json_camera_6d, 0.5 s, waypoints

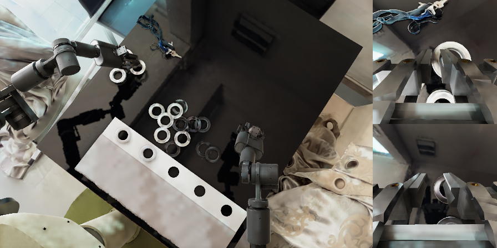R 258 17 1170, 25 -38 89, 91 41 -8, 28. L -211 -261 1210, 52 -5 85, 37 91 -18, 12. Camera 1202, 0 -19 -98
{"right": {"position": [0.258, 0.017, 1.170], "rotation": [0.332, -0.831, -0.447, 0.910, 0.407, -0.081], "gripper": 0.028}, "left": {"position": [-0.211, -0.261, 1.210], "rotation": [0.767, -0.410, -0.493, 0.373, 0.911, -0.177], "gripper": 0.012}}

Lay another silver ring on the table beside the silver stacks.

{"right": {"position": [0.166, 0.088, 1.168], "rotation": [0.193, -0.952, -0.240, 0.977, 0.208, -0.041], "gripper": 0.031}, "left": {"position": [-0.212, -0.261, 1.210], "rotation": [0.767, -0.411, -0.493, 0.375, 0.910, -0.176], "gripper": 0.010}}
